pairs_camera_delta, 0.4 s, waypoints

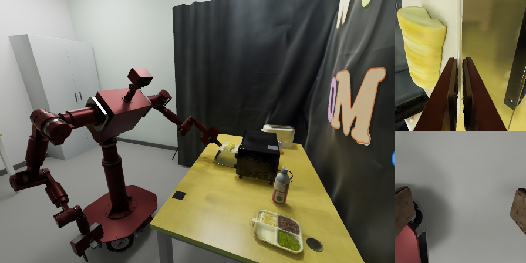R -581 675 951, 10 95 28, -45 30 -84, 74. L 168 101 1259, 73 69 -3, -59 65 47, 3. Base. Camera 641, 0 -94 -34

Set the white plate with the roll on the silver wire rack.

L: position x=+106 y=+17 z=-32 rotation rx=-0.7 ry=+0.2 rz=-1.3 grip=-3 | base forward=+0 left=+0 turn_left=+0.1
